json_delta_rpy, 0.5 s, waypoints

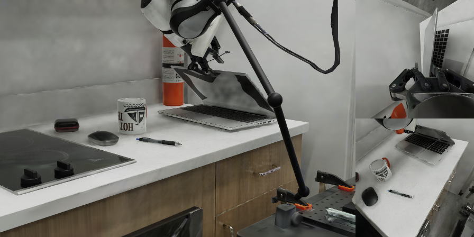R 598 -86 178, -5 -79 -61, 4 61 -79, 42. Camera -412 1067 316, 70 -68 -20, -70 -72 0

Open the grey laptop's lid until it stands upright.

{"arm": {"position": {"x": -19.7, "y": -106.4, "z": 55.0}, "rotation": {"roll": 9.6, "pitch": -0.1, "yaw": -0.5}, "grip": 0.50}}
